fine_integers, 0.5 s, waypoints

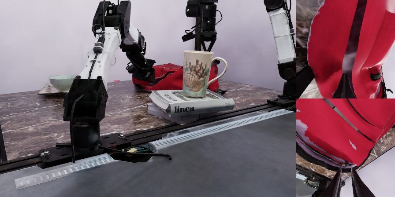R 334 -269 179, 10 -8 -99, 74 -66 12, 24. L 442 -49 49, 25 -64 -72, 18 -70 69, 0. Camera -552 563 269, 83 -49 -25, -51 -86 -1
33362,-26935,17924,27630,12486,855,2426,44193,-4850,4949,23667,3364,2248,0

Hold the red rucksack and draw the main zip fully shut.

33361,-26933,17924,27616,12536,748,2500,44564,-7191,2962,23616,3184,2284,0
